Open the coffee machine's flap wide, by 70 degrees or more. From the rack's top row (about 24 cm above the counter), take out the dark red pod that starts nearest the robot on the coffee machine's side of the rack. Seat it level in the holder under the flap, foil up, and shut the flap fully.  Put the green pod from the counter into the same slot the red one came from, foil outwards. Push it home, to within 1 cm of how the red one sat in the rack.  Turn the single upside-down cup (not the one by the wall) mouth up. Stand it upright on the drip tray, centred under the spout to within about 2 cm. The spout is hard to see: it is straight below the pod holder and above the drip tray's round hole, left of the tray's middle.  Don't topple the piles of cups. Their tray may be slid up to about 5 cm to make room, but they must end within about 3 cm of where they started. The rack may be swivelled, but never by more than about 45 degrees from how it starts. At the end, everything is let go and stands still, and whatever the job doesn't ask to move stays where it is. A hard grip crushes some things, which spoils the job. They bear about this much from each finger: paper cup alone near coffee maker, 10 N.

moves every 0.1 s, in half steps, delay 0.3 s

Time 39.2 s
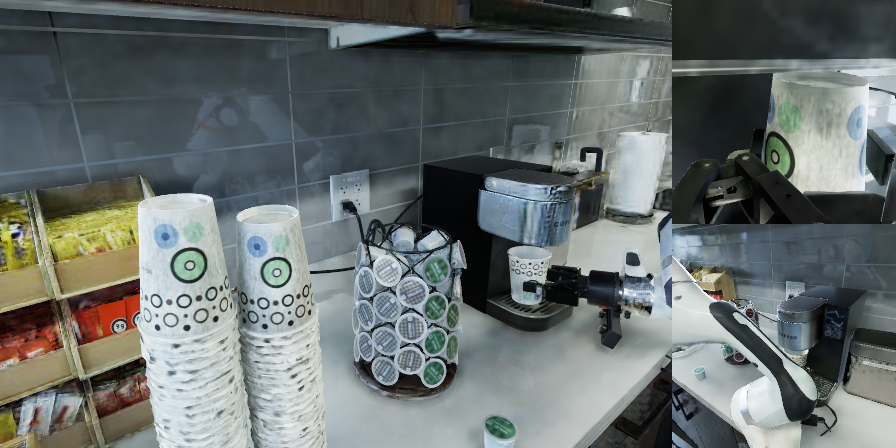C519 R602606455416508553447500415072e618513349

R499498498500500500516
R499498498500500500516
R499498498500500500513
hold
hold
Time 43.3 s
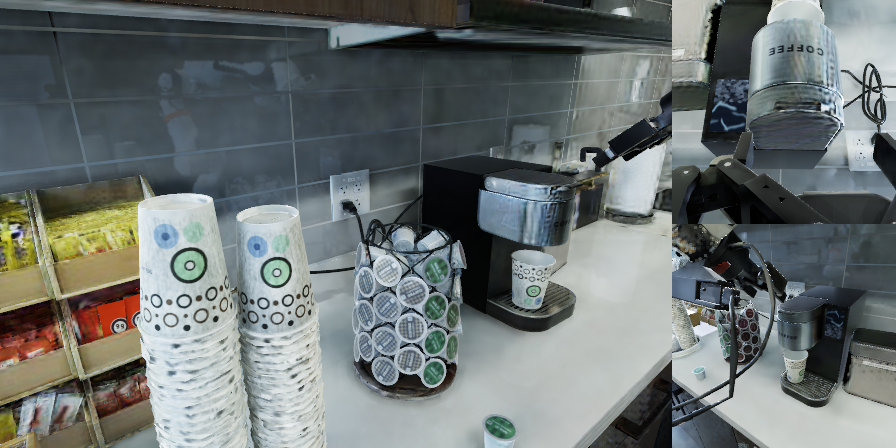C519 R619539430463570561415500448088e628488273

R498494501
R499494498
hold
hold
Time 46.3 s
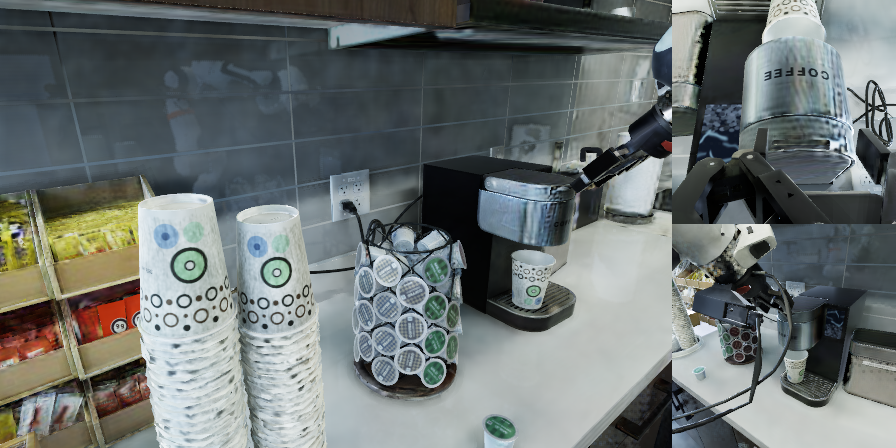C519 R615550437464573558415499448068e627487283

R489502537507498502500
R492498533507498502500
R493494531508500503500
R494492528506500504500
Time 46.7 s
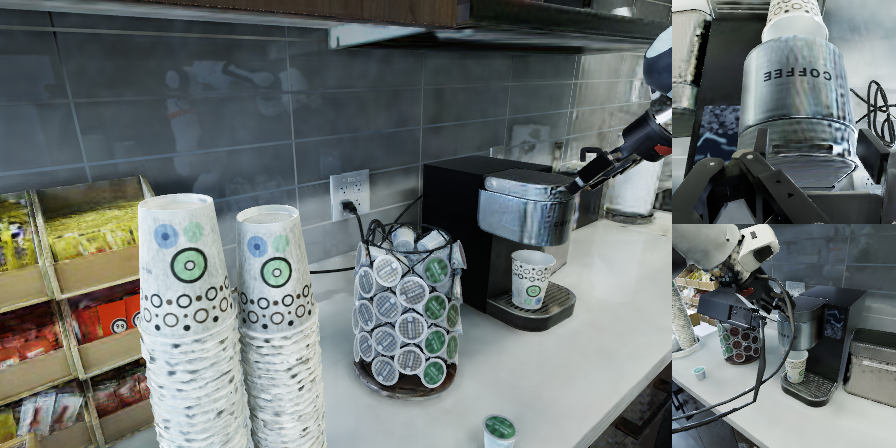C519 R614552438464573558415499448068e626487285

R494492528505500502500
R495496526
R497498520
R500502511
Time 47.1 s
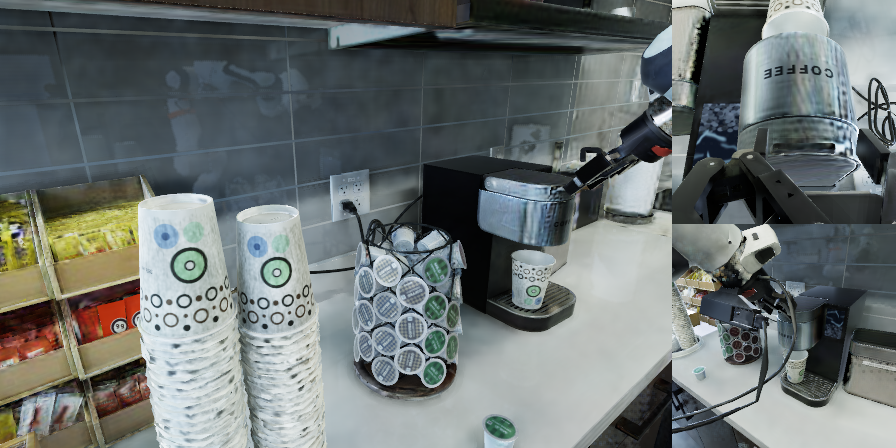C519 R613551440463572559415499448068e626487286

R503500503
hold
R502496495
R500498494
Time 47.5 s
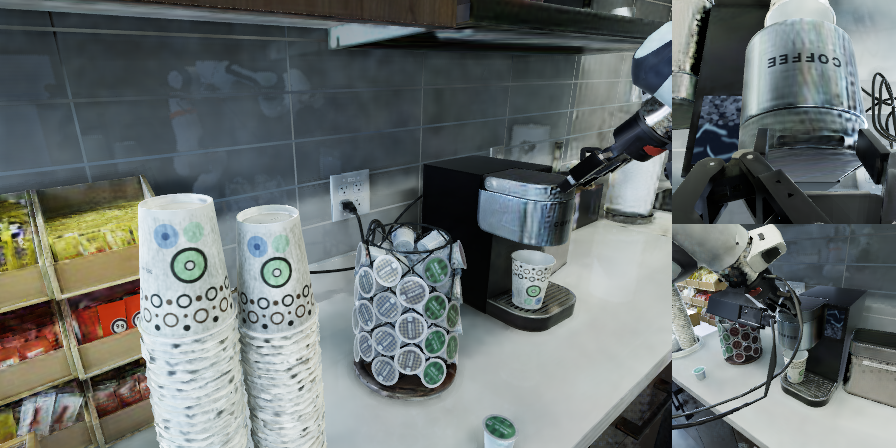C519 R613551443463571560415500448068e626487288

R498498494
R498500494
R498500494
R498500494
R498500494
R500500494
R500500494500500500468
R500500494500500500468
R500502494500500500471
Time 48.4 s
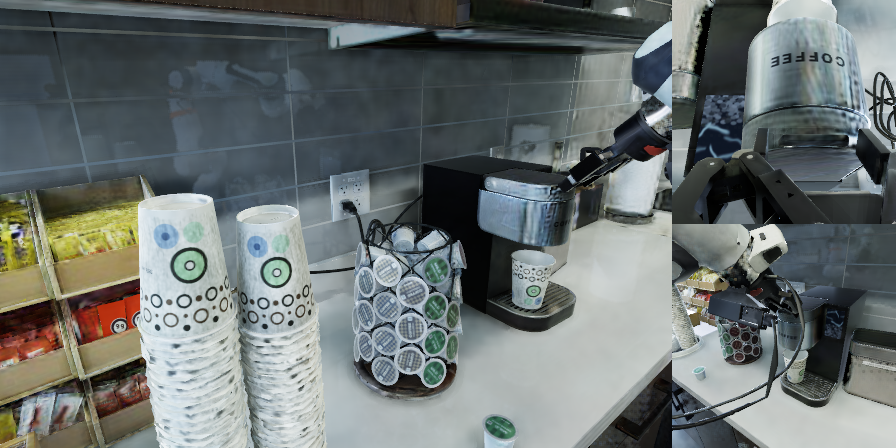C519 R613551443463571560415500448066e626487289

R500504494500500500481
R500504496500500500485
R500504496500500500485
R500504496500500500485
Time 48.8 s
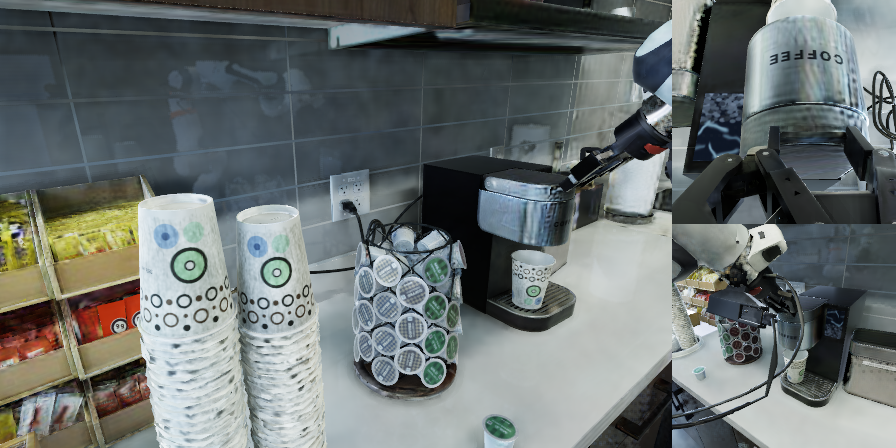C519 R613551443463571560415500447051e626487288

R500504496
R500504496
R500504496
R500504496
R500504496
R500504496
R499486498
R496468501
R493442509
R489416515
R479390530
R473374541
R464372555
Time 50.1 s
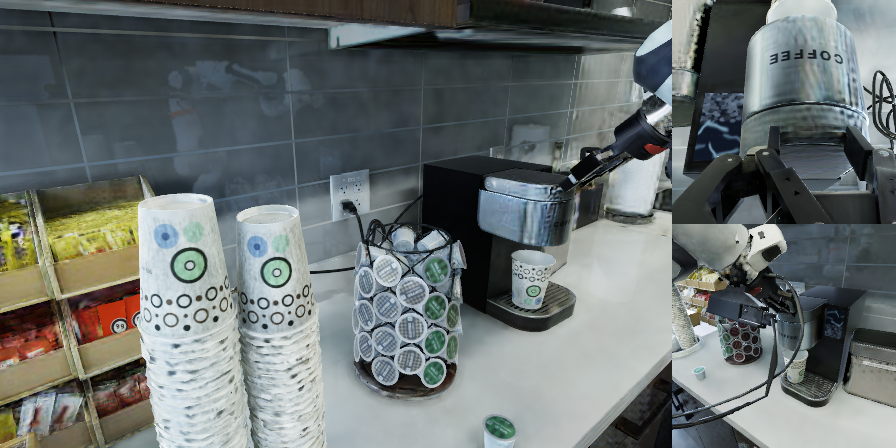C519 R613548443463571560415500448052e626487288

R457380566
R451392577
R445398589
R441410594
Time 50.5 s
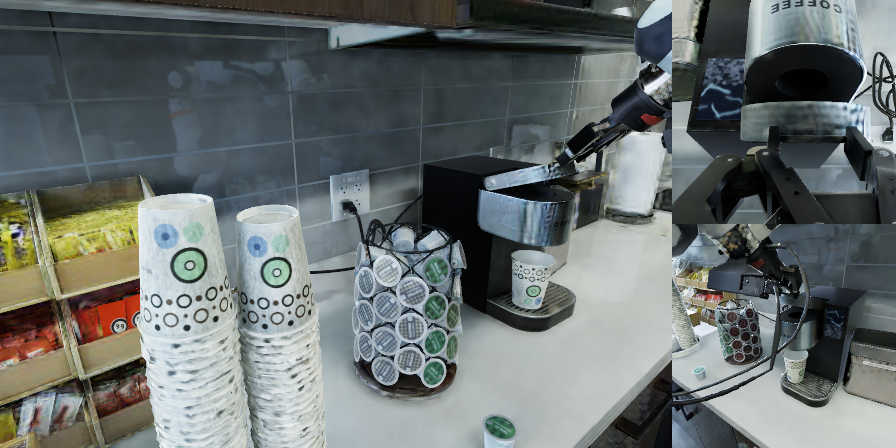C519 R610536447463570561415501448052e626487290

R441424594
R445438589
R455456572
R459466566
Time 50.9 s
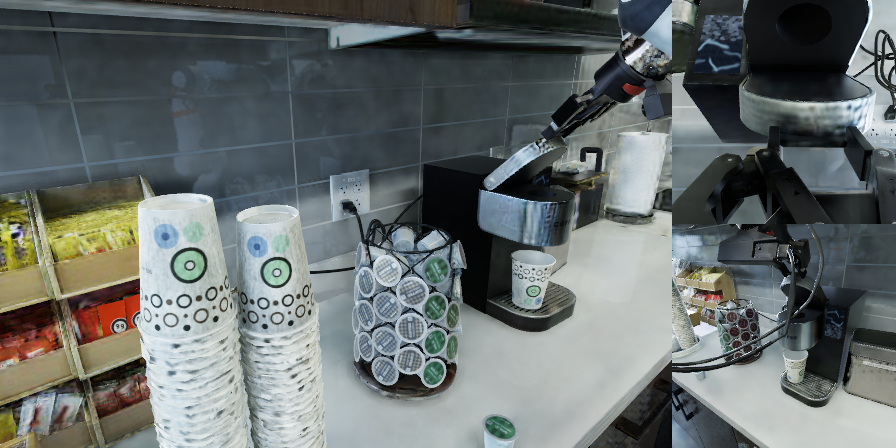C519 R605524456463570561415501447052e624487297

R462472560
R463476560
R465478557
R466480554
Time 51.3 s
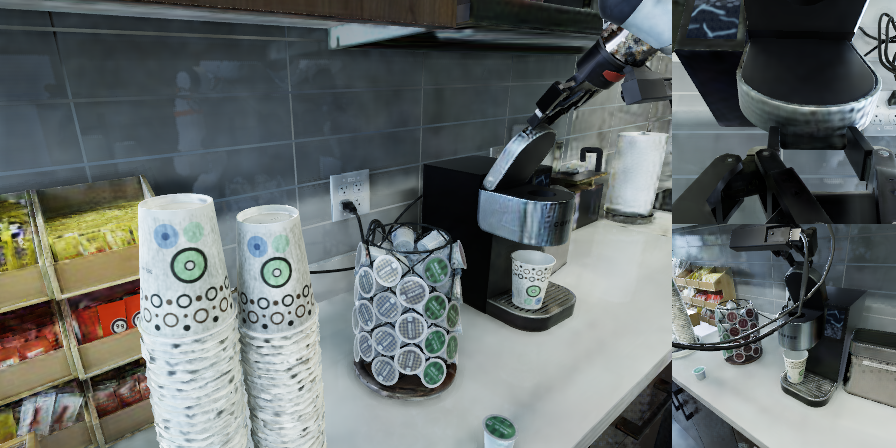C519 R601521461463570561415500447052e623488303

R467482552
R469484551
R469484551
R471486546
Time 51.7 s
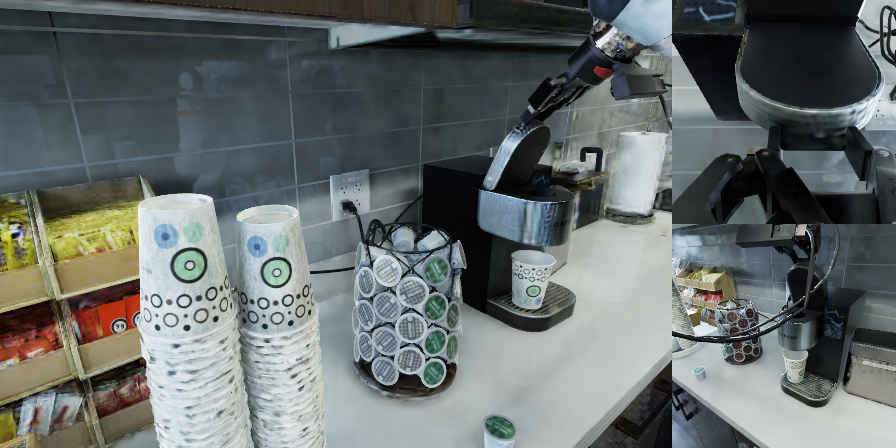C519 R599520464462570561415500447052e622488306

R474486543
R478488537
R479490534
R480490531
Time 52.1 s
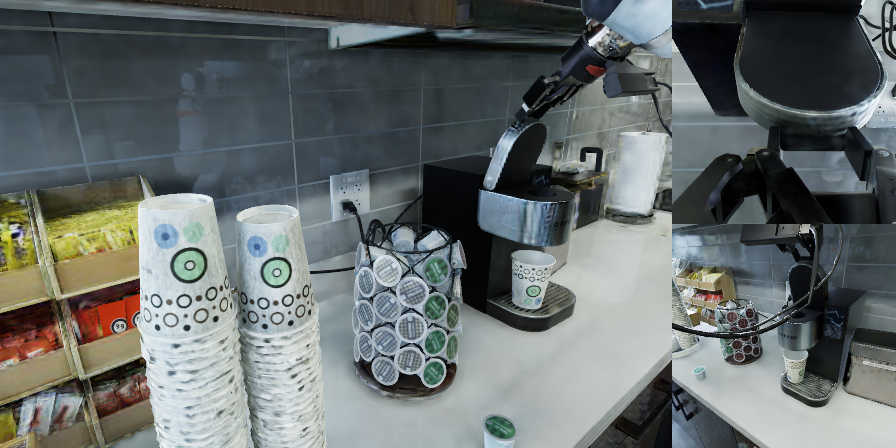C519 R598519466462570561415500447052e622489308

R481490529
R483490528
R485492523
R490492517
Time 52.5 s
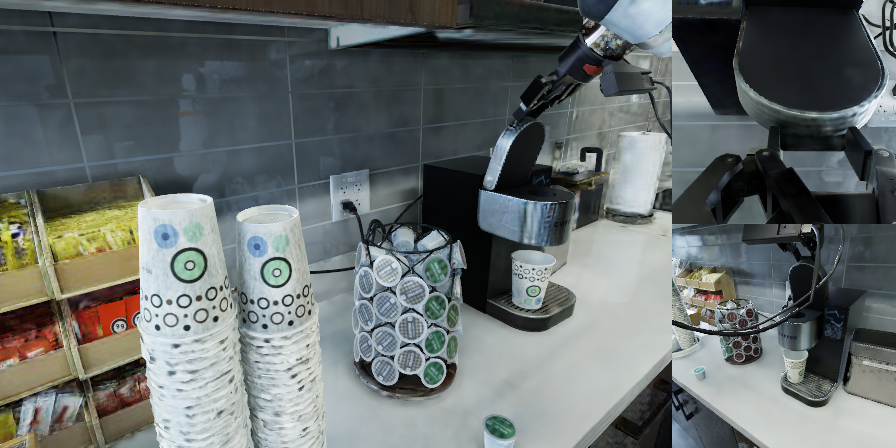C519 R597519468463571560415500447052e621489311

R495494509
R500494500
R503496497
R504496494
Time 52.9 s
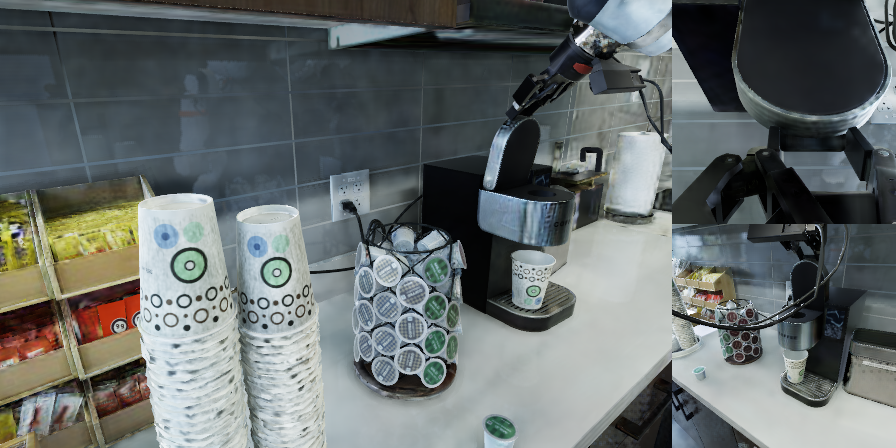C519 R595518471463571560415500447052e621490313

R504496494
R504496494
R504496494
R504496494
R504496494
R504496494
R504496494
R504496494500500500515
R503496492500500500515
R503496492500500500515
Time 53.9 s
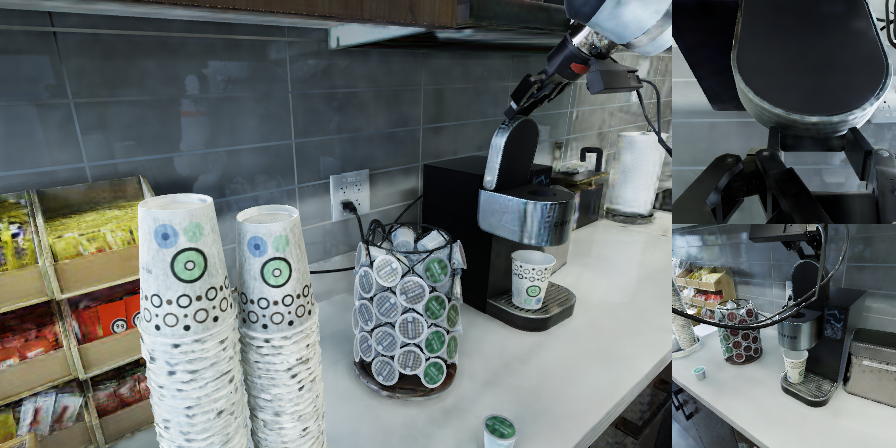C519 R595518471463571560415500447051e621490314

R504498494500500500507
R506506498
R504512500
R505512502
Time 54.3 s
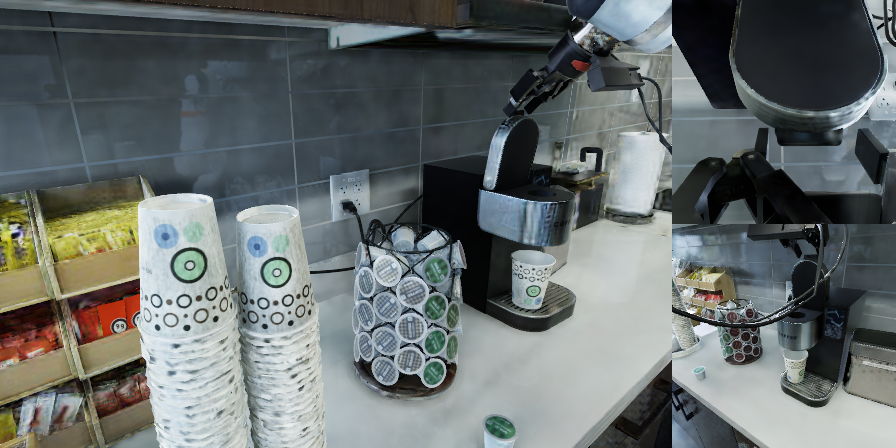C519 R595516470463571560415499448067e621490313

R505510502
R503504503
R503500503
R501498504
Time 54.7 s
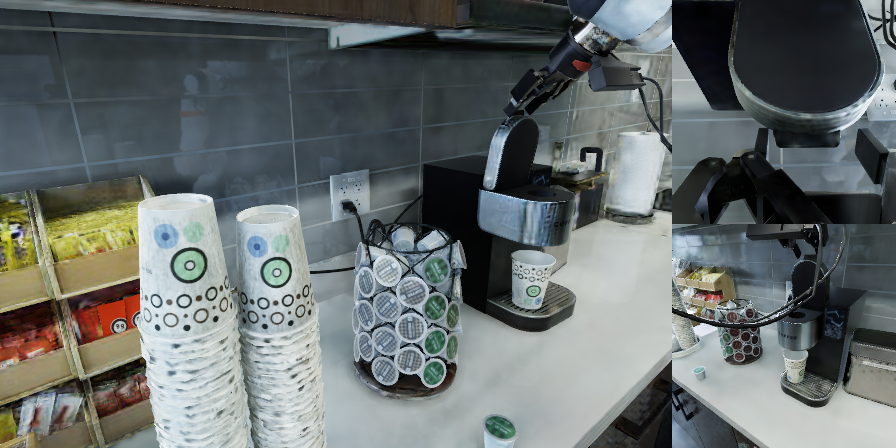C519 R595518470463571559415499448067e621490313

R501498504
R500498504
R513486480
R528476457
R527476455
R521488429503494501500
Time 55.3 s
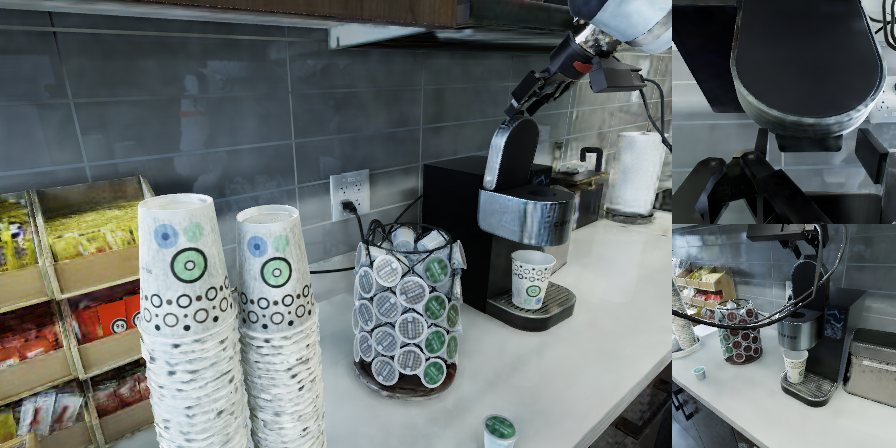C519 R596518470463571560415499448067e621490312

R512504411504490505500
R506516401505488507500
R503526393507486508500
R497530389510486509500
